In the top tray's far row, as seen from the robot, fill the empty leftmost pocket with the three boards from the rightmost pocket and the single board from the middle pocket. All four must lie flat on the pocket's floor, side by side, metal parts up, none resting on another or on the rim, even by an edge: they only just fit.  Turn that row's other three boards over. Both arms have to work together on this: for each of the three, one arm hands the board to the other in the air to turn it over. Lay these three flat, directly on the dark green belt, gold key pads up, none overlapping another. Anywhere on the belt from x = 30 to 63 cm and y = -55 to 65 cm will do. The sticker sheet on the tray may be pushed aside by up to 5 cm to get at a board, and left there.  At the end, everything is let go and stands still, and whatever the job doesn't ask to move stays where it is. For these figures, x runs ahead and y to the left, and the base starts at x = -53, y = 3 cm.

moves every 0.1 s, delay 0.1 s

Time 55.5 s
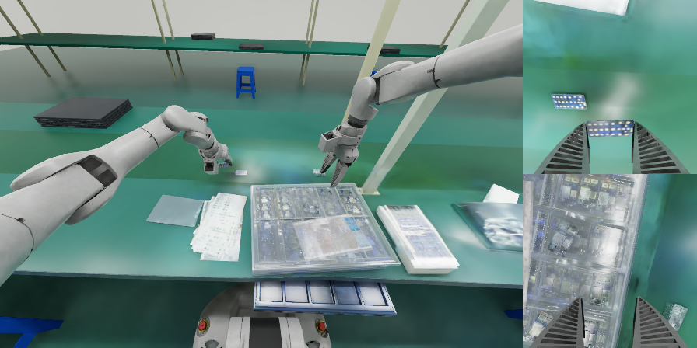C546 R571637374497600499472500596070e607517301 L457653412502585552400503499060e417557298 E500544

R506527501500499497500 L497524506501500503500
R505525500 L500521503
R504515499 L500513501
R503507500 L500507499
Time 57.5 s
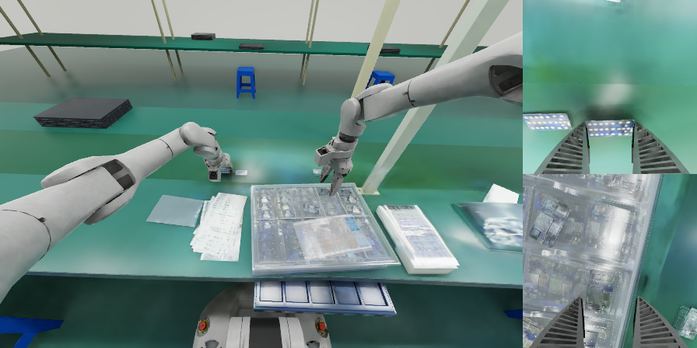C546 R574649374500600499472501596070e603523304 L457664414499585553400500498061e423559300 E500544

R499500505 L500502500499500500512
R498500503 L501500500500500500508
R497499501500498501500
R498499501500496501500
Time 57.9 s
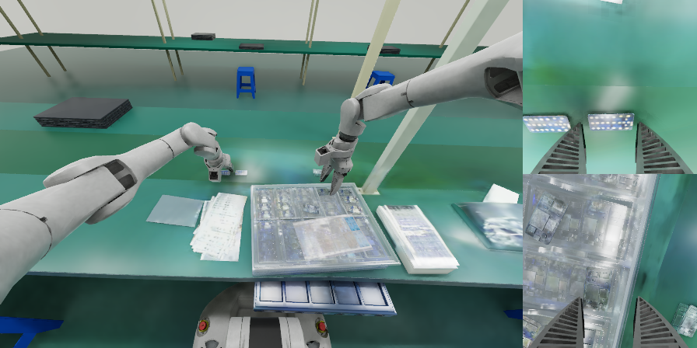C546 R574649375501600499472501596070e603524305 L457664414499585553400500499070e423559300 E500544

R499499502500494500500
R501499502500493500500
R501500501499492500500
R501500500499493500500
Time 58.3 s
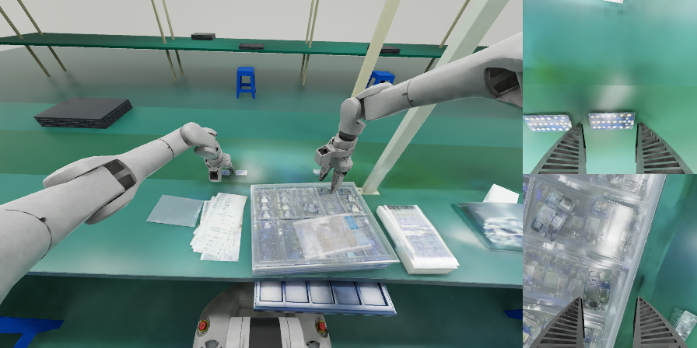C546 R574648376500600500463500593070e603524305 L457664414499585553400500499070e423559300 E500544

R501501500499495500500
hold
hold
R500497497
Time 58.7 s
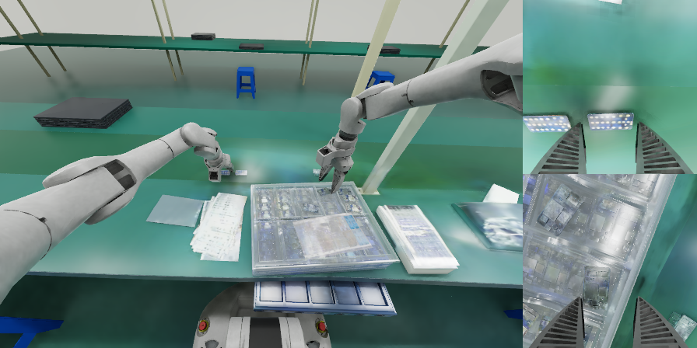C546 R574648376500600499459501591070e603524305 L457664414499585553400500498070e423559300 E500544

R501494496
R501485497
R500477498
R495480480502506496540
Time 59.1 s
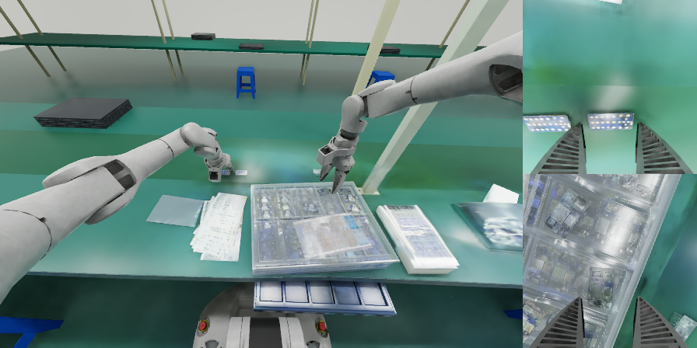C546 R574644375501600499458501591070e604520304 L457664414499585553400500498070e423559300 E500544

R491487461504511492540
R487493457504512491532
R489497461503511492514
R494506477501506495507
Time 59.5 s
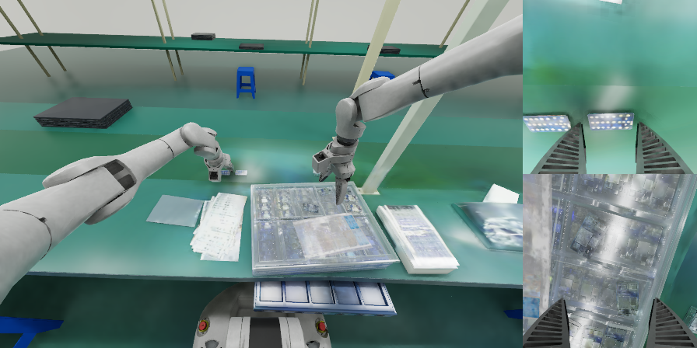C546 R571643358513599502474501596118e605511302 L457664414499585553400500498070e423559300 E500544

R496512492
R497509498
R498504499
hold
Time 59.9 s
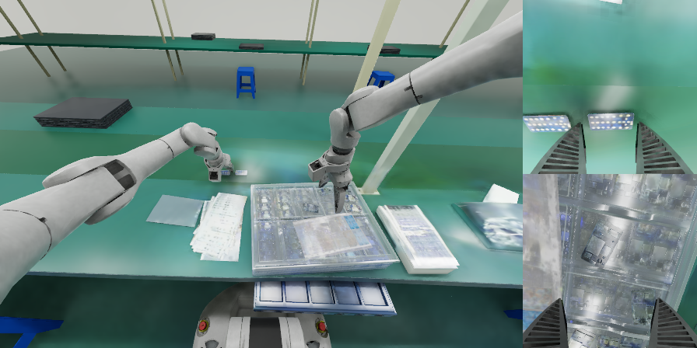C546 R571646356514599502474502597118e603511302 L457664414499585553400500498070e423559300 E500544

R498500500
R498499500
R498499500
hold
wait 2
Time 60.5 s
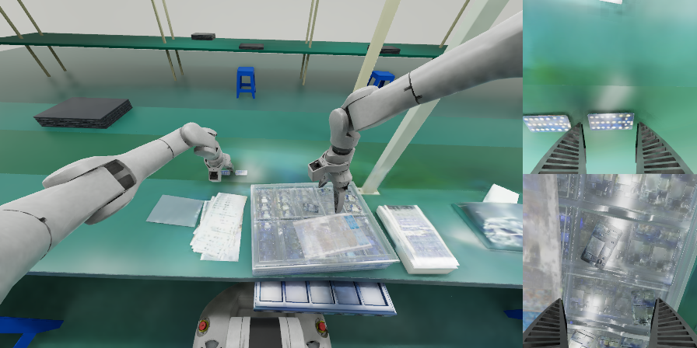C546 R571646356514599502474502597118e604511302 L457664414499585553400500498070e423559300 E500544

hold
R499493504500499502460
R498485508500498503460
R496490519498494508466
R495499529496491512492
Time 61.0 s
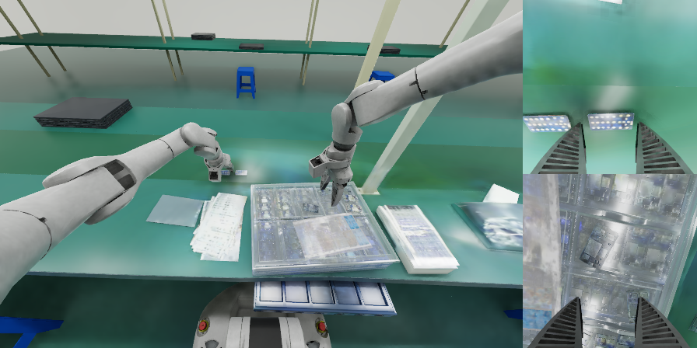C546 R569642360508600502471501596070e605511301 L457664414499585553400500498070e423559300 E500544

R499511518497494509500
R501517504499498503500
R501513498
R501506500
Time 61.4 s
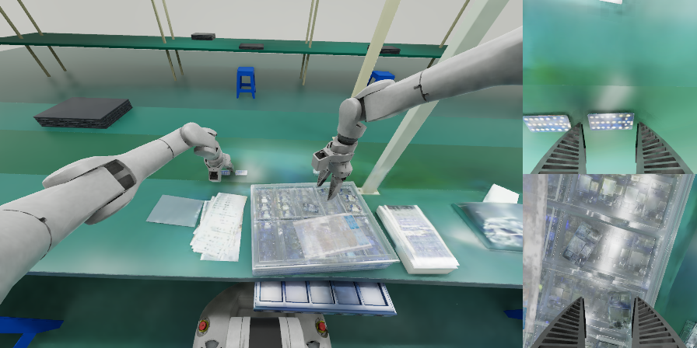C546 R568646364500600499467501594066e607516301 L457664414499585553400500498070e423559300 E500544

R501502501
hold
hold
hold
hold
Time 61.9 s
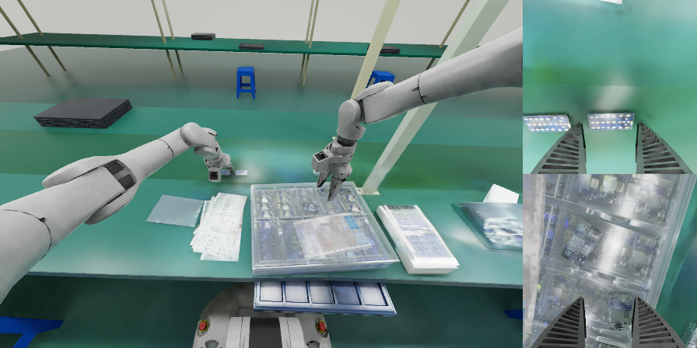C546 R569646365500600499466501594066e606517302 L457664414499585553400500498070e423559300 E500544

hold
R500503500
R500506500
R500507500
R499505500
R499504500
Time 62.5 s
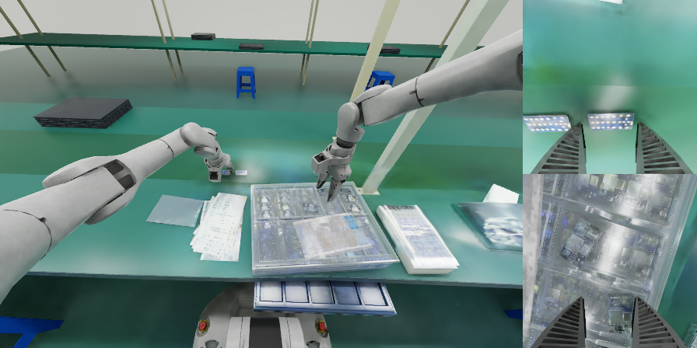C546 R569648365500600499466501594066e606518302 L457664414499585553400500498070e423559300 E500544

R500503500
R500502500
R500501499
R500501501500500500495
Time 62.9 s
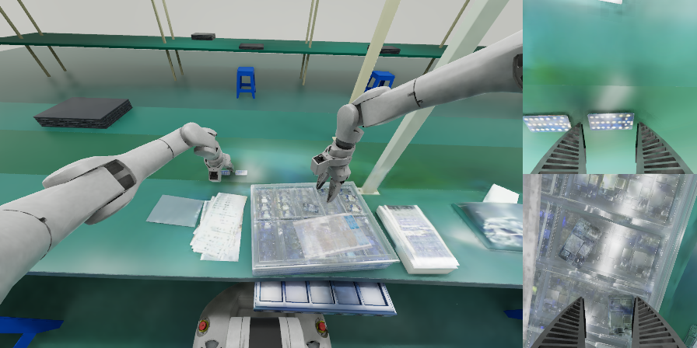C546 R568649365500600499466501594066e606518302 L457664414499585553400500498070e423559300 E500544

R500500502499500500495
R499500503499500500492
R499500503500500500492
R498501504500500500492
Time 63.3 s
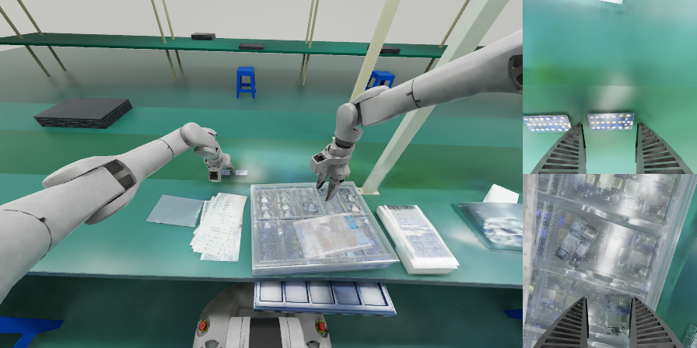C546 R568649366500600499466501594054e605519303 L457664414499585553400500498070e423559300 E500544

R498501505500500500492
R498501504499500500492
R498501502499500500492
R499501501500501500495
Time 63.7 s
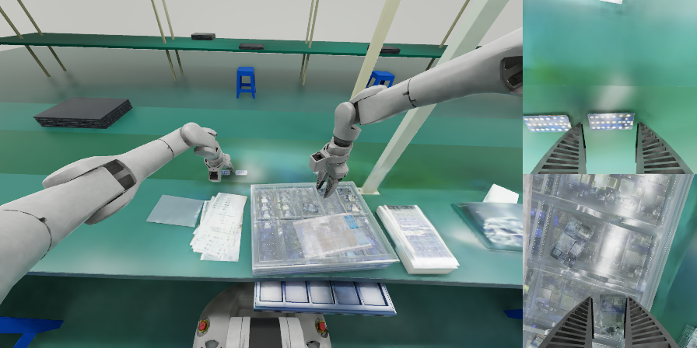C546 R568649368501600499466501594040e604520304 L457664414499585553400500498070e423559300 E500544

hold
hold
hold
hold
R500497499
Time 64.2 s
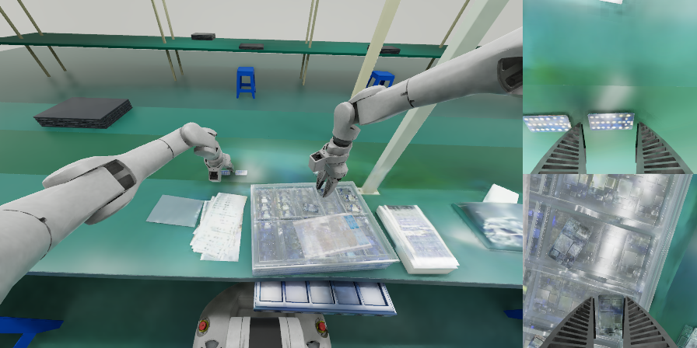C546 R567649368500600499466501594038e604519304 L457664414499585553400500498070e423559300 E500544

R500493499
R501492500
R501494500
R501497500
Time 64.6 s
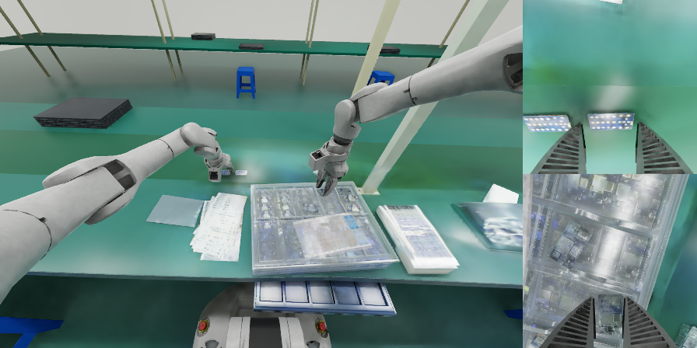C546 R567647368500600500466500594038e604519303 L457664414499585553400500498070e423559300 E500544

R502498499
R502499500
hold
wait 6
R502492502500498500533
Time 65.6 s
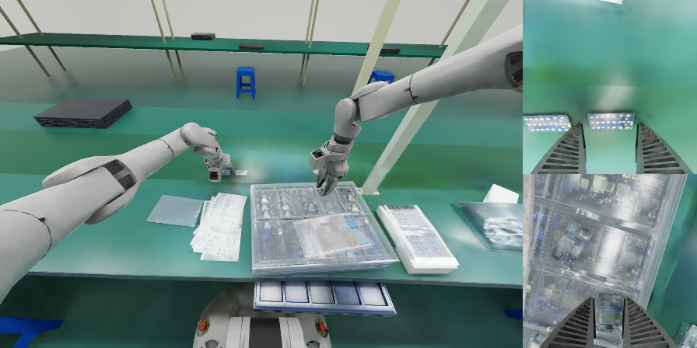C546 R567646368500600499466501594045e604518303 L457664414499585553400500498070e423559300 E500544

R504483505500496500533
R513488516500490500519
R521498525500485500500
R515511516500490500500
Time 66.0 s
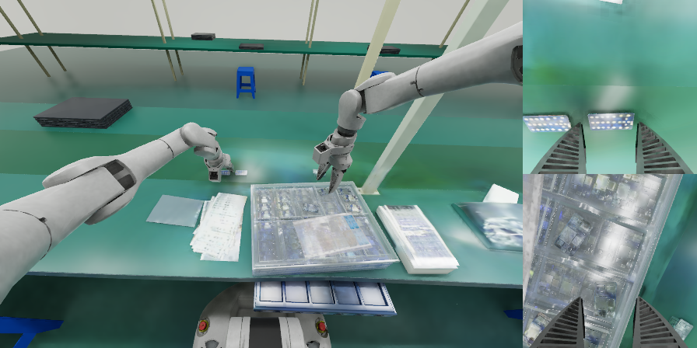C546 R572642374500600499455501589070e604518303 L457664414499585553400500498070e423559300 E500544

R504518504500496500500
R498513499
R498506500
R499502501
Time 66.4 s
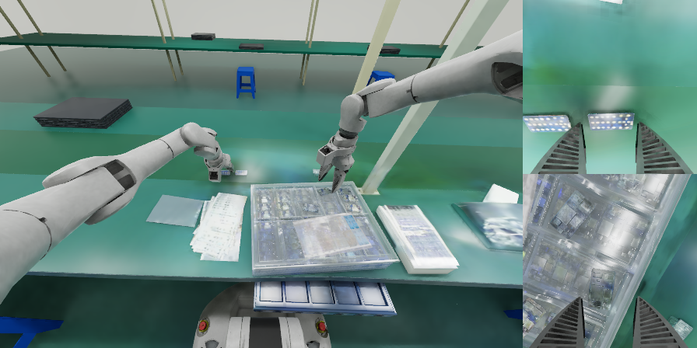C546 R573646375501600499453501588070e603522304 L457664414499585553400500498070e423559300 E500544

R499502501
R499501501
R499501501
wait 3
R499504500
R499508501
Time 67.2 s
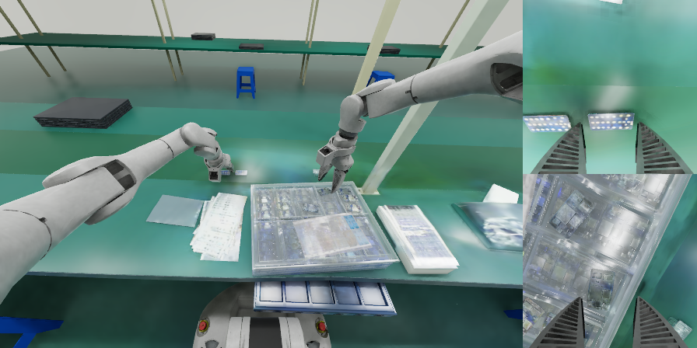C546 R573646375500600499452501588070e603523304 L457664414499585553400500498070e423559300 E500544

R500508501
R500506500
R500503500
hold
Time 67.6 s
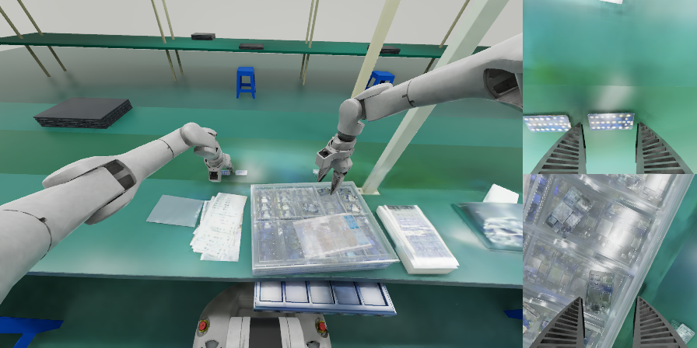C546 R573649375501600499452501588070e603524305 L457664414499585553400500498070e423559300 E500544

R500500503
R499500506
R500501504
hold
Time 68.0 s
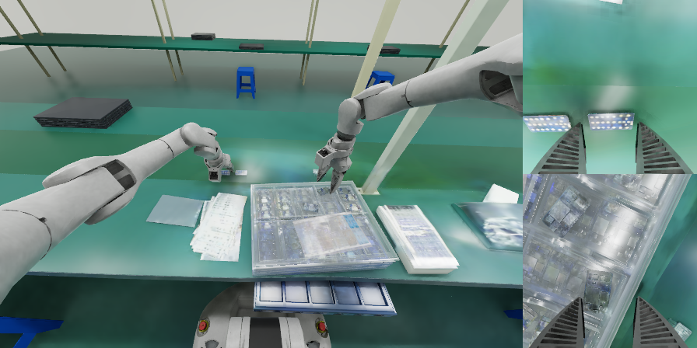C546 R573649377500600500452500588070e602525305 L457664414499585553400500498070e423559300 E500544

R501500499499498500500
R501500499499497500500
R501500500500497500500
R501500500500496500500
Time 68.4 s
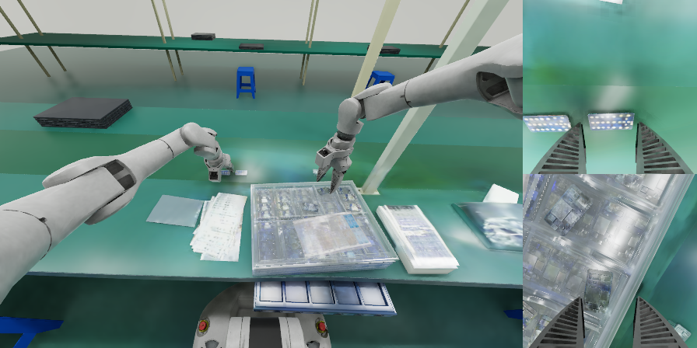C546 R573649377500600499450501586070e602526305 L457664414499585553400500498070e423559300 E500544

R501500500500496500500
hold
hold
hold
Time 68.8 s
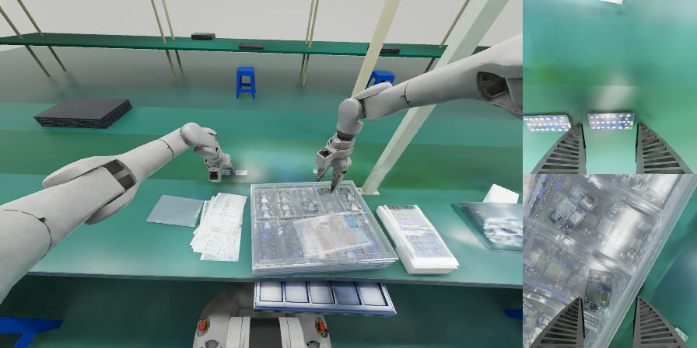C546 R573649376500600499447501585070e602525305 L457664414499585553400500498070e423559300 E500544

R502498499
R502495497
R501486496
R500478497500501500500
R493484487500509500466
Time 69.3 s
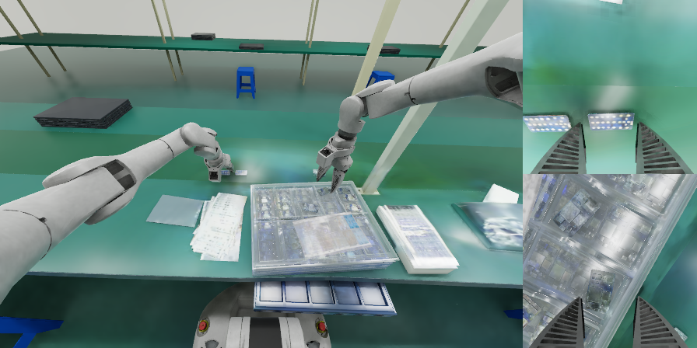C546 R572644374500600499448501585062e604521304 L457664414499585553400500498070e423559300 E500544

R486493475500517500466
R490504481500512499483
R498511493500505499505
R501509499
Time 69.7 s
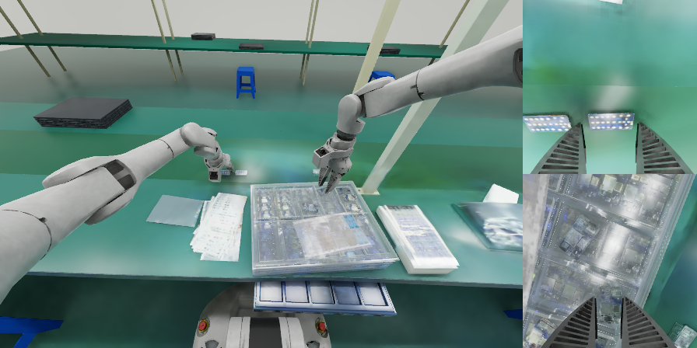C546 R569645369500600500459500591035e605518303 L457664414499585553400500498070e423559300 E500544

R500505497
hold
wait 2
R500504500
R499507501
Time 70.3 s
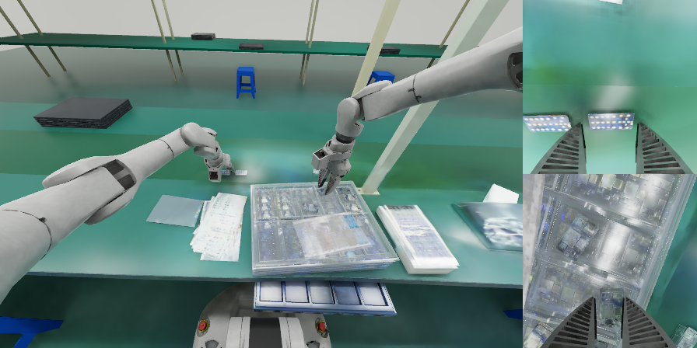C546 R568646368500600499460501591035e605519303 L457664414499585553400500498070e423559300 E500544

R500507501
R499505501
R499503501
R499503500
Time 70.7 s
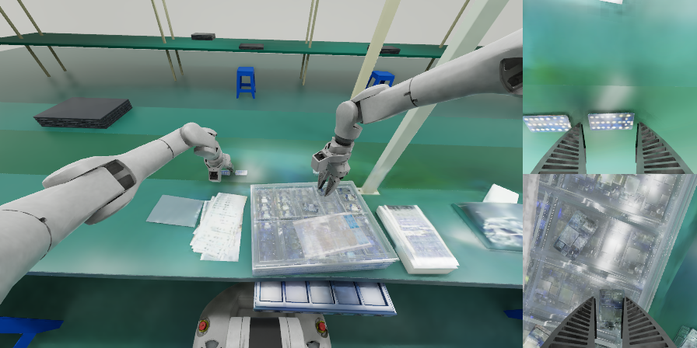C546 R569648369501600499460501592035e604520303 L457664414499585553400500498070e423559300 E500544

R499502500
R499502500
R499502500
R499502500
R499502500
R499502500
R499502500
R499502499
R499502500
R499502500
R499502500
R499502500
R499502499
R499502499
R499502500
R499502500
R499502500
R499499500
R499496499
R496496500
R492498501
R494499501
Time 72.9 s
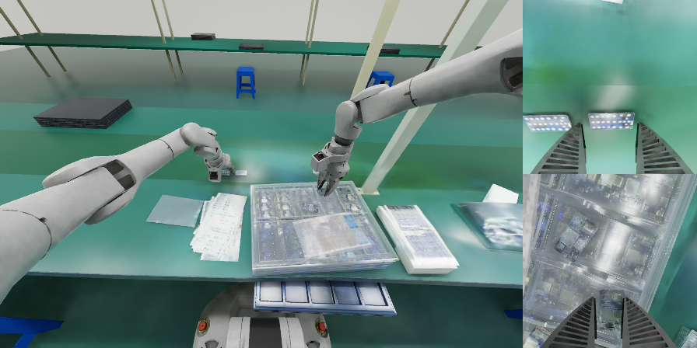C546 R568648369500600499460501592036e604520304 L457664414499585553400500498070e423559300 E500544

R497500500
R499502500
R499504500
R499504500
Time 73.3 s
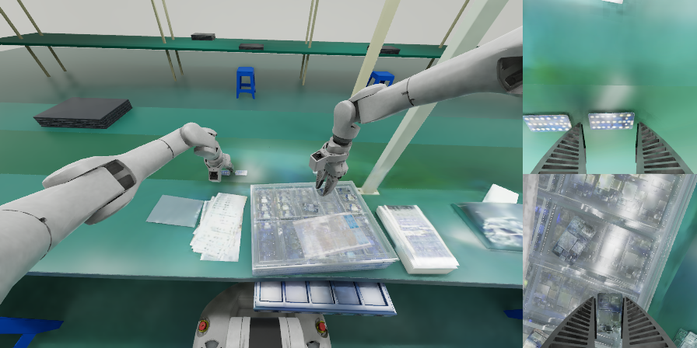C546 R567649369501600499460501592036e604520304 L457664414499585553400500498070e423559300 E500544

R499504500
R499502501
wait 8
R499502501
R499502501500501500495
R499502501500501500495
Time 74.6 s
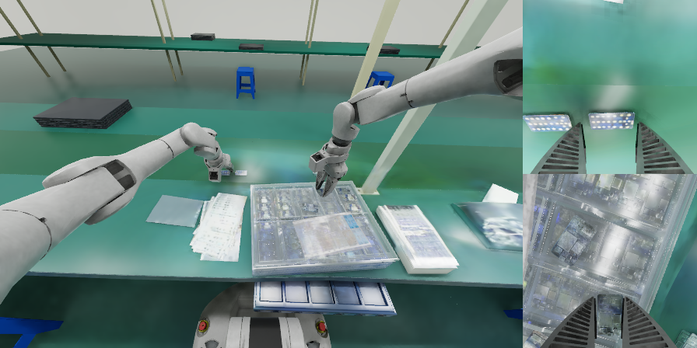C546 R567649369500600499460501592035e603521304 L457664414499585553400500498070e423559300 E500544

R500502501500500500492
R500501500500500500492
R500489500500500500492 L500489500
R500476500500500500495 L500477500
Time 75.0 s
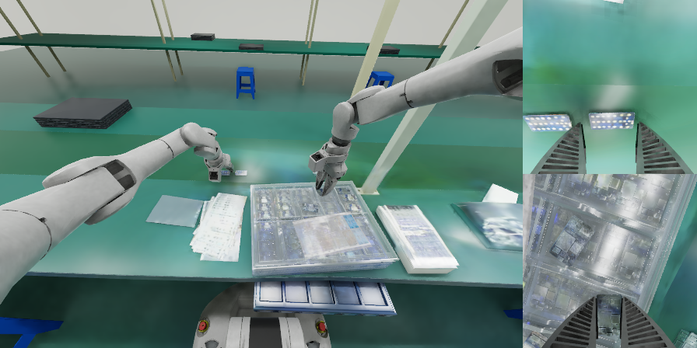C546 R566648369500600499460501592031e604519303 L457663414499585553400500498070e421559300 E500544

R496461501500502505506 L508463492499501493500
R491454501500504510500 L516453485498502487500
R478457500499507521500 L523459472497503479500
R468461498498509530500 L532468463496505472500
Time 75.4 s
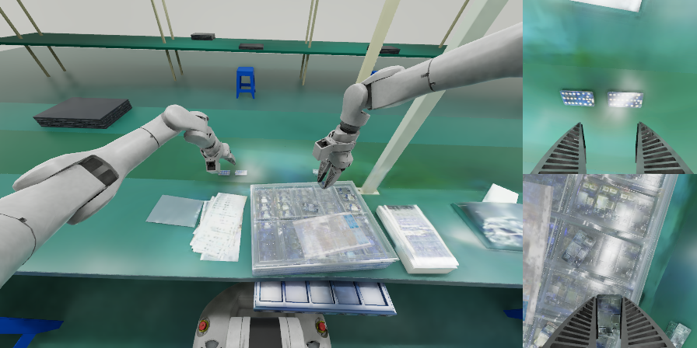C546 R560631368480598498467495594031e612518297 L467643407523583550403525501070e411557293 E500544

R469469497498511534500 L533474457495505469500
R469475497498512534500 L533475456494505469500
R469479495498512534500 L533475456494505469500
R469479496498512534500 L534474456494505469500
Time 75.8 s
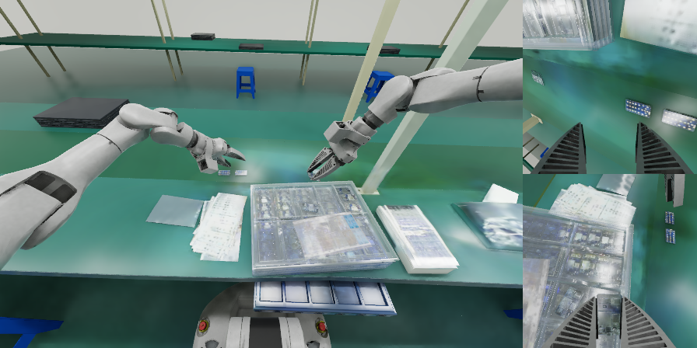C546 R547621367441581501485488598031e622525288 L481631393557569544422562505070e401559283 E500544

R469479495498512534500 L535474456494505469500
R469480495498512534500 L536474456494505468500
R469480494497511534500 L537474457494504468500
R470482493497511534500 L537474457494504468500
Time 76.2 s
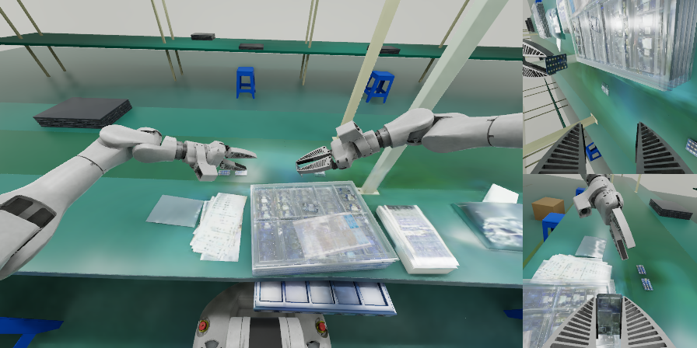C546 R533610366411544511507489599031e627539280 L496617377585538535457590505070e398565274 E500544

R472485493497511532500 L535475460494504470500
R472487492497510530500 L533477463495504472500
R477490492498507523500 L524483473496503480500
R483495492498504516500 L517491481497503487500
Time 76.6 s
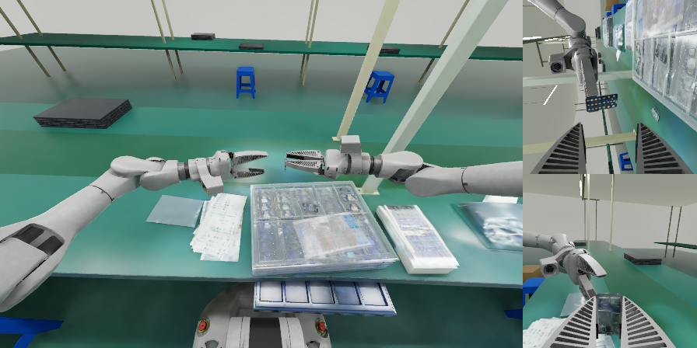C546 R522602365403504525525499597031e626552276 L509606362596504529496600501070e400573269 E500544

R491498496499502508500 L509495491499501493500
R496500497 L504500496
R499498499 L501502499e499498502
R499497500
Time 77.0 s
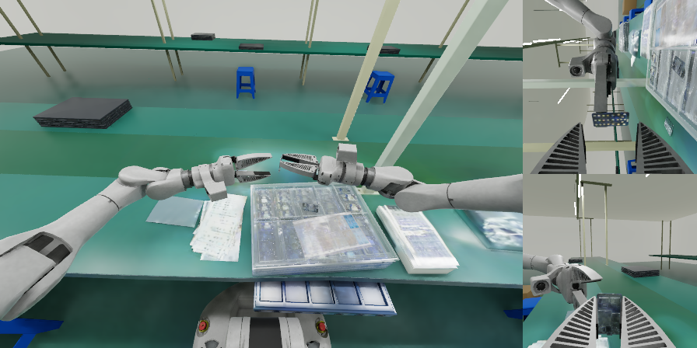C546 R521602364403500526526502597031e625556276 L511607360596500528500600499070e401575269 E500544

R500497500 L500498502
R500498500 L500497502
L500498501
hold
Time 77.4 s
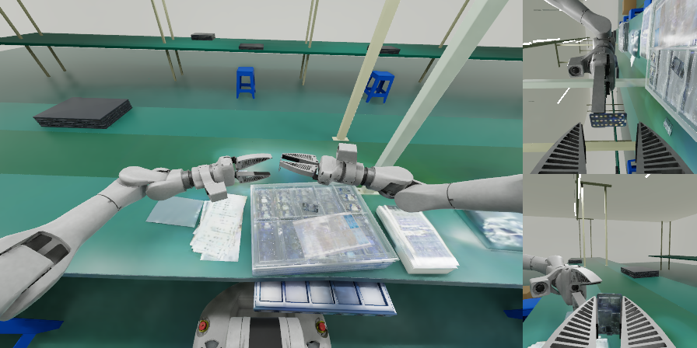C546 R521602364403500526526501597031e625556276 L511606361596500528500600500070e401575269 E500544

hold
hold
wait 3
L507500503
L514500505
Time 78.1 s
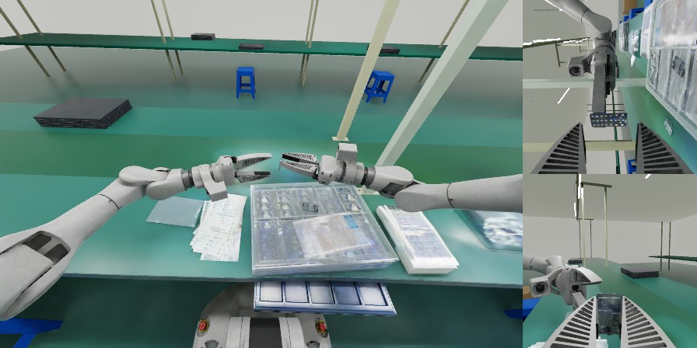C546 R521601364403500526526501597031e625556276 L511606361596500528500600500070e402575270 E500544

L520499507500501500500
L521499508
L518498508
L514499506
